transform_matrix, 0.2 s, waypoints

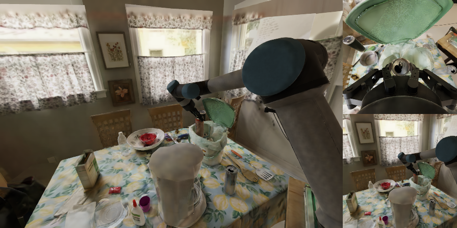R 638 -233 317, -29 -53 -80, -85 53 -4, 54. Camera 236 471 663, 63 -69 -36, -75 -66 -7
matrix: -0.442 -0.848 -0.293 0.638 -0.665 0.529 -0.528 -0.233 0.602 -0.038 -0.797 0.317; gripper: 0.054

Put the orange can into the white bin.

matrix: -0.437 -0.852 -0.287 0.638 -0.682 0.522 -0.512 -0.237 0.586 -0.029 -0.809 0.269
